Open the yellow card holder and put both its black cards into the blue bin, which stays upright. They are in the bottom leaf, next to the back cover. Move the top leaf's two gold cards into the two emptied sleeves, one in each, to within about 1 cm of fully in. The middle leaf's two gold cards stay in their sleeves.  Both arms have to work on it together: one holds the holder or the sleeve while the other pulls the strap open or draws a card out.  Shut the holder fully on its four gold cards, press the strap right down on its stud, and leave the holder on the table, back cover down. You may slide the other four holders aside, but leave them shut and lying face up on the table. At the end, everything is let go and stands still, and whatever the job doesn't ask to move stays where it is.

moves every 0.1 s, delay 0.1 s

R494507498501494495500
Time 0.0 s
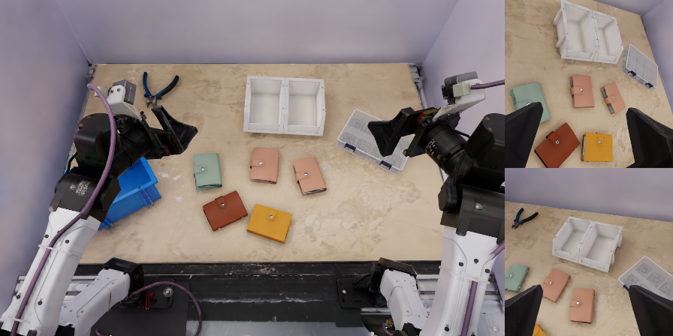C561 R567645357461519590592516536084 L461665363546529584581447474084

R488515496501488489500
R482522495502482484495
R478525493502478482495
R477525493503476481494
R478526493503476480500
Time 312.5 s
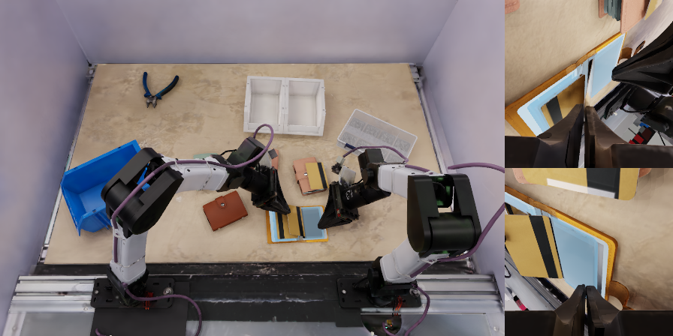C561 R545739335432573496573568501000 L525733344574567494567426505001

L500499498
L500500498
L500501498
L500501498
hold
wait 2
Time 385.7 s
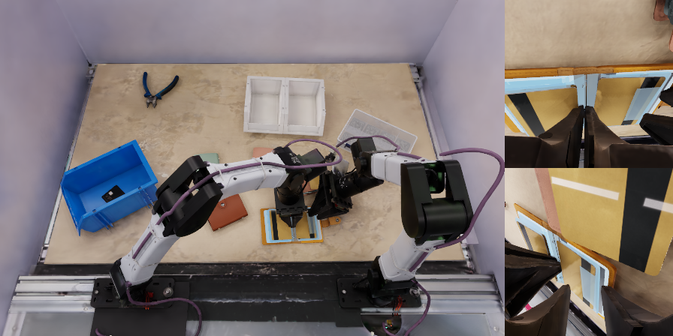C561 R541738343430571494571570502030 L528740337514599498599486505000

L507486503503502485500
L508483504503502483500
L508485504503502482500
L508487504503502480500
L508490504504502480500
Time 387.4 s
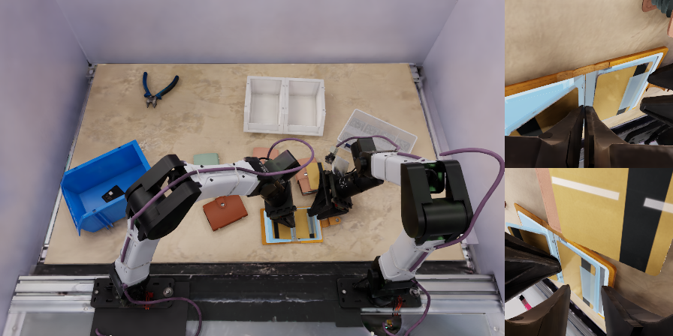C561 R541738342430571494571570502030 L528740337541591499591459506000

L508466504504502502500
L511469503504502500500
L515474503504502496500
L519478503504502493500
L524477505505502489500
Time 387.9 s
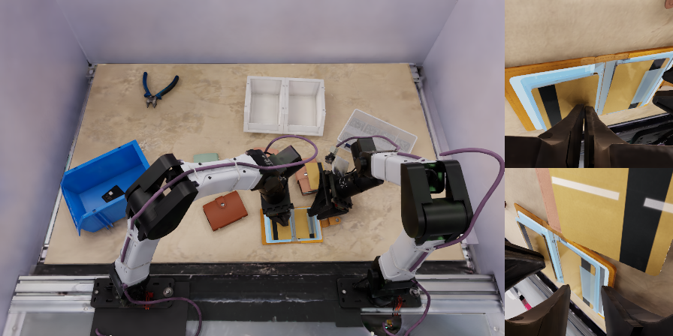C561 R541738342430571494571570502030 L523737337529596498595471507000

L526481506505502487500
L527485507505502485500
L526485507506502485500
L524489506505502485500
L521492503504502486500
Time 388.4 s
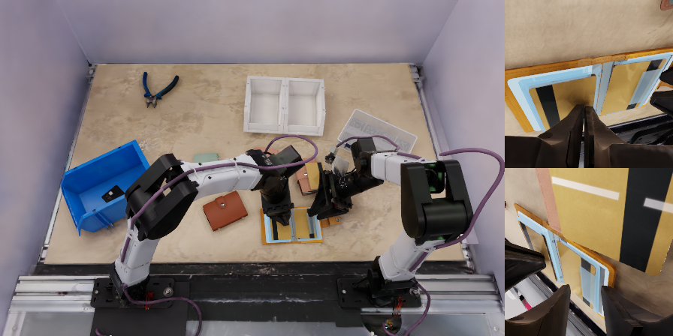C561 R541738342430571494571570502030 L524737338531595499595469507000

L520493503504502486500
L518496502504502487500
L517499502504502487500
L515501503504502488500
L513499502503502490500
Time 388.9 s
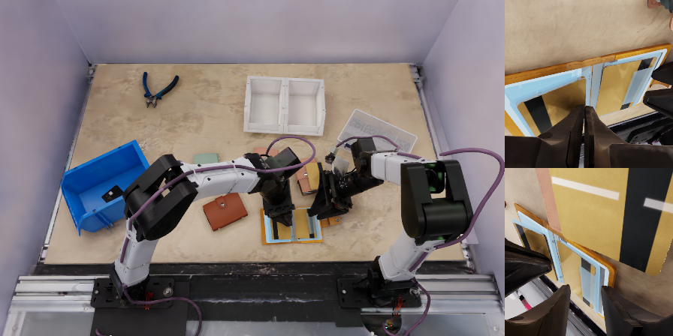C561 R541738342430571494571570502030 L526738337538593500592462506000

L511496502503502492500
L509494502503501493500
L509494503503501494500
L508494502503501494500
L508493502502501494500
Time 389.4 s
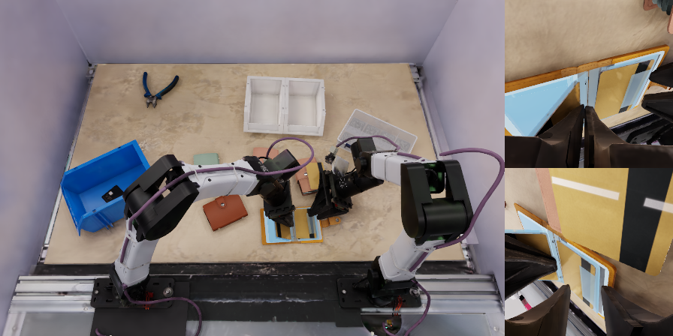C561 R541738342430571494571570502030 L527739337540591500591460505000

L507493502502501494500
L506492502502501496500
L505492502502501496500
L505492501501501497500
L505492501501501497500
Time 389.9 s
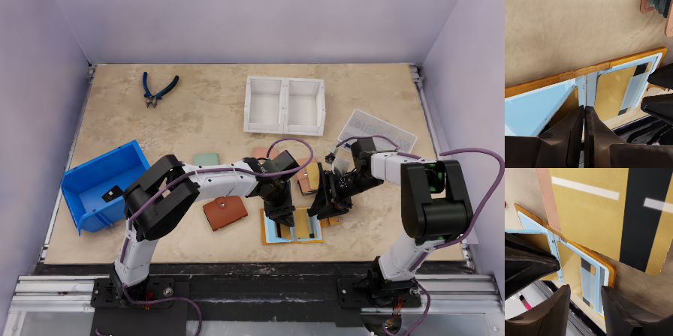C561 R541738342430571494571570502030 L528740338542591501591458504000

L505492501501500497500
L505493501
L505494501
L504496501
L503499500
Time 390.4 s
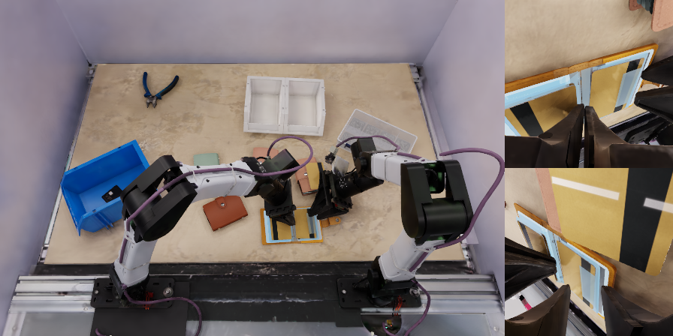C561 R541738342430571494571570502030 L528738338544590502590456503000

L502499500
hold
hold
hold
hold
hold
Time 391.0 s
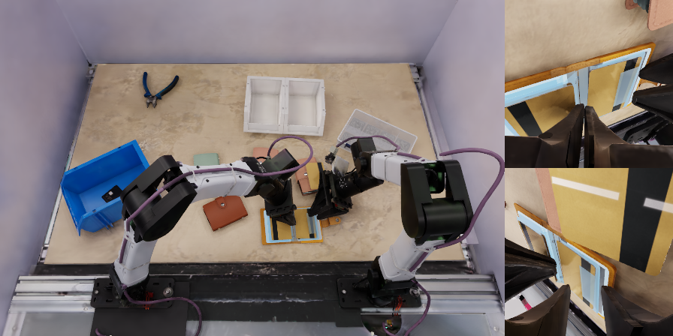C561 R541738342430571494571570502030 L529738338545590502589455503000

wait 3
L501501500
L502503500
L503504500
L503505500
L503507500
L502508500
L502510500
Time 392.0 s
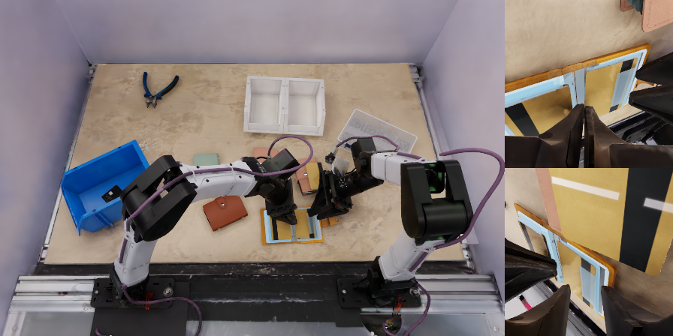C561 R541738342430571494571570502030 L530738338546589503589454503000

L502512500
L502513500
L502515499
L501515499
L500513499
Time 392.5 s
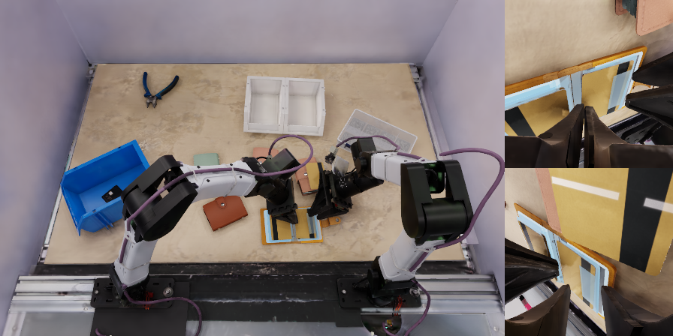C561 R541738342430571494571570502030 L530738339546588504588453503000

L500512499
L500511499
L500510499
L499507499
L499507499
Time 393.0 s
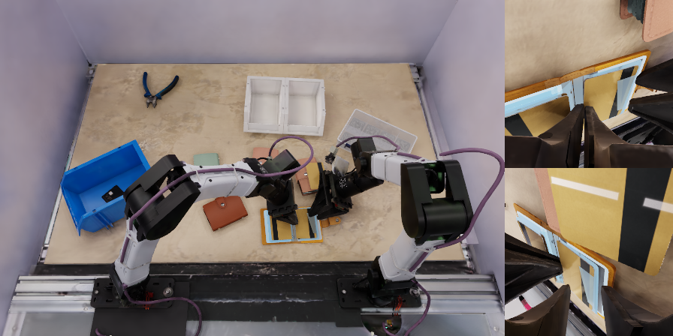C561 R542738342430571494571570502030 L531739339546589503589454504000

L499507499
L498507499
R500497500501500499500 L498507499
R501494500501500497500 L498507499
R501494500501500491500 L498507499
R500494500501500485500 L498507499
R500495501501501481500 L498507499
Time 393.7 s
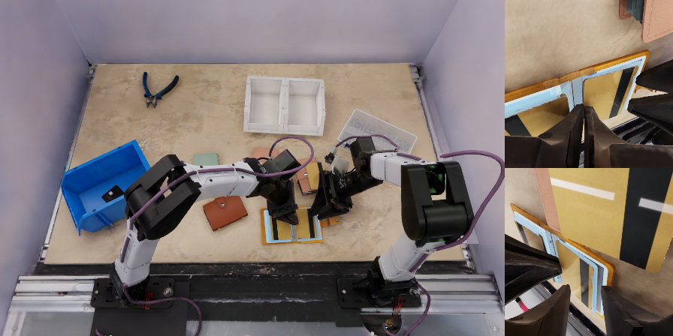C561 R542738342433574494574567503030 L531740339546589503589454504000

R500495502501502479500 L498506500
R501495503501503479495 L498506499
R501495503501503478495 L498507499
R501496504501504481500 L498507499
R500496504501504483500 L498506499
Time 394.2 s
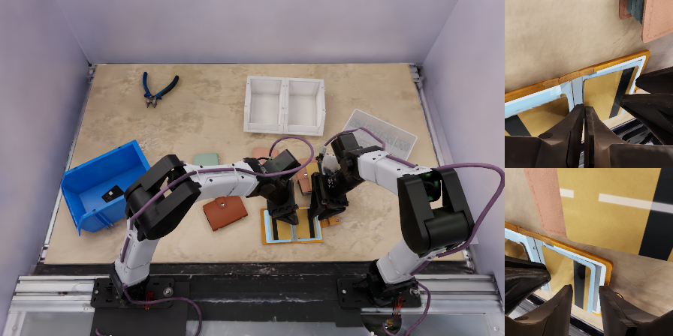C561 R542740342456590494589544507025 L531740339546589503589454504000

R499497504501505486500 L498507499
R499499504501504488500 L498507500
R499498504500504492500 L498506500
R499497503499504496500 L498506499
R499497503499503498500 L498507499
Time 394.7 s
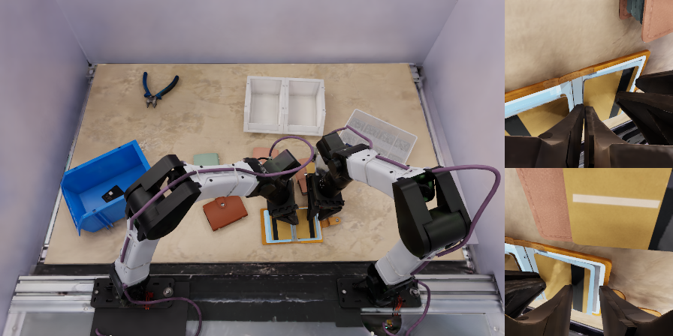C561 R542740341471596496595529507025 L531740339546589503589454504000

R498497503 L498507500
R496496503 L498507499
R495496503 L498506500
R495496502 L498507500
R495496502 L498507499
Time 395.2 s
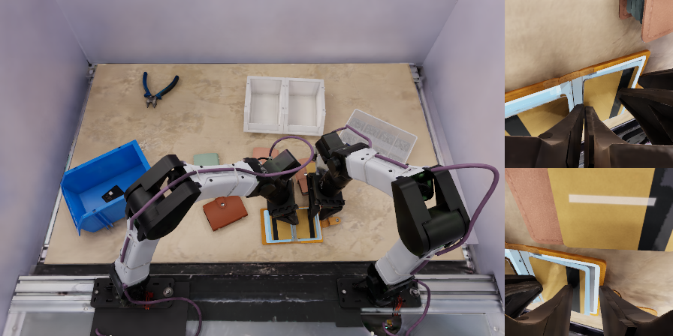C561 R543741342473596496596527505025 L531740339546589503589454504000

R497497500 L498507499
R498498500 L498507500
L498506499
L498507499
L498507499
L498507500
R498500500 L498507500
R496501500 L498507500
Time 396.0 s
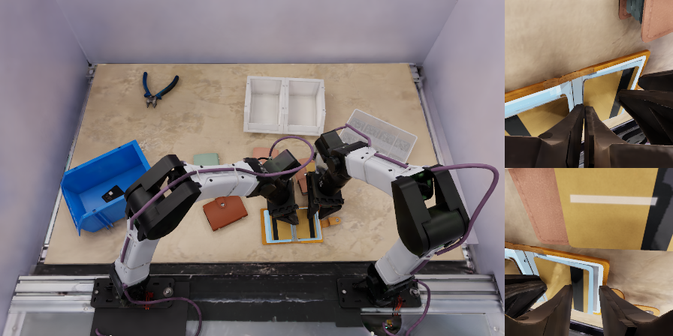C561 R542740342473596496596527504025 L531740339546589502589454504000

R497502500 L498507499
R497504500 L498506500
R498505501 L498507500
R498506501 L498507500
R498505501 L498507499
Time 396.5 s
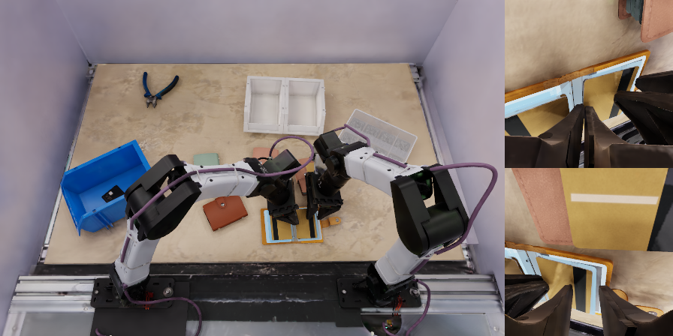C561 R541740342473596495596527504025 L531740339546589502588454504000

R499504501 L497507499
R499504500 L497507500
R500503500 L497507500
R500503500 L497507500
R500503499 L498507500
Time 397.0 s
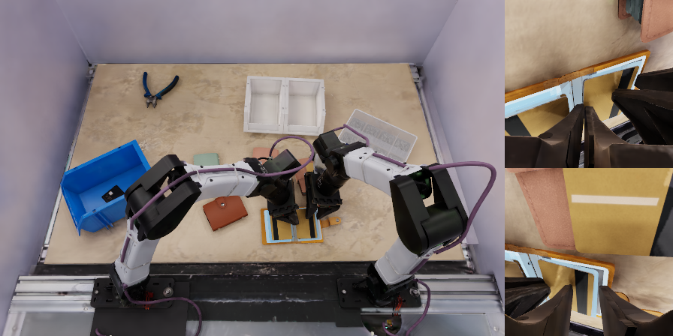C561 R541741343472596496596528504025 L531740339546589502588454504000

R500503499 L498507500
R500503499 L497507500
R500503499 L497506500
R500503499 L497507499
R499502498 L497507500
R498502498 L497507500
R496502497500499501500 L497506500
R495501497 L497507499
R495501497 L497507500
R495501497 L497506500
R495500497 L497507500
R495498497500499502500 L497506500
R495496497500499503500 L497506500
R495495497500499503500 L497506500
R495493497499499504500 L498506499
R495491497499499505500 L497507499
R495489497499499506500 L497507500
R494486497499498507500 L497506500
R494484497499499508500 L497506500
R494482497499499509500 L497506500
R494483497499499508500 L497507500
R493483496499498508500 L497507500
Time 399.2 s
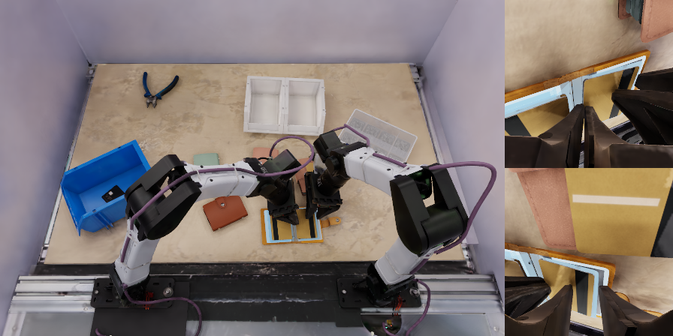C561 R541740343471596496596529505025 L531740339546589502588454504000

R492484496500498507500 L497507500
R493484496500499507500 L497507499
R493484497500499507500 L497507500
R494485497500499507500 L497507500
R493487497499499506500 L497507500
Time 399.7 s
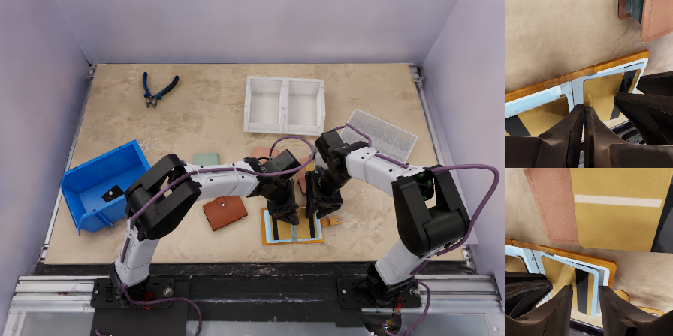C561 R541739342470595496595531506025 L531740339546589502588454504000

R494491497499499505500 L498506500
R495495498498499503500 L497507500
R495496499498500503500 L497507500
R495497499 L497507500
R496498499 L497507500
